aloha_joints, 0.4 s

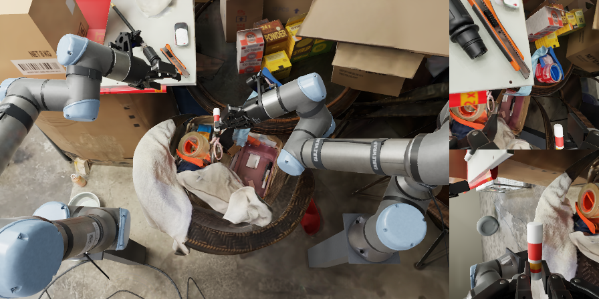R joints -30 -99 -128 6 118 67, 300 18 247, -7 82 -57, 5 -57 -82, 17. L joints -92 -74 -124 -52 53 -11, 411 169 313, 25 -61 -75, -5 -79 62, 88. Camera -170 -14 1137, 40 2 -92, 1 -100 -1
[-1.612, -1.294, -2.158, -0.916, 0.931, -0.197, 1.00, -0.532, -1.736, -2.226, 0.110, 2.067, 1.178, 0.20]

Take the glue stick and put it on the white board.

[-1.854, -1.405, -2.217, -0.754, 0.850, -0.468, 1.00, -0.532, -1.736, -2.226, 0.110, 2.067, 1.178, 0.00]
